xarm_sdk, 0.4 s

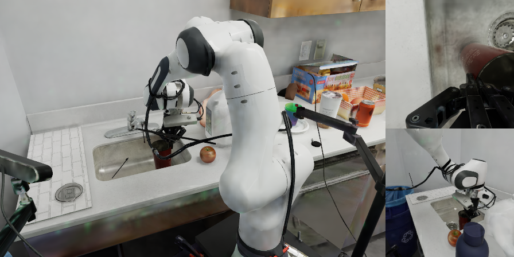R 590 -83 -6, 2 9 -100, 27 96 10, 5. Camera -328 443 675, 71 -50 -49, -58 -82 -1
arm.set_servo_cartesian([590.3, -83.0, -6.5, 174.4, -0.2, 164.4])
arm.set_gripper_position(49)

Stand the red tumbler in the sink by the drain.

arm.set_servo_cartesian([590.8, -82.6, -26.0, 173.9, 0.0, 164.3])
arm.set_gripper_position(26)
